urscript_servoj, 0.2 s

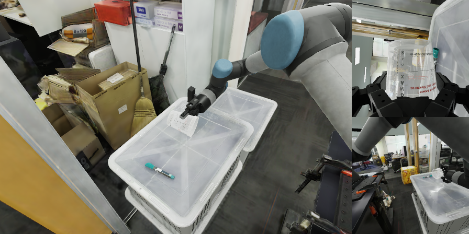R joints -214 -24 65 -57 -29 -84, 693 -48 129, 12 98 -13, 13 -15 -98, 78. Camera 363 410 702, 45 -57 -69, -82 -57 -6
servoj([-3.7410, -0.4182, 1.1282, -0.9905, -0.4975, -1.4700])
rq_move(20)

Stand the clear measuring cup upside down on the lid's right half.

servoj([-3.8350, -0.3781, 1.0727, -0.8854, -0.5020, -2.0790])
rq_move(140)
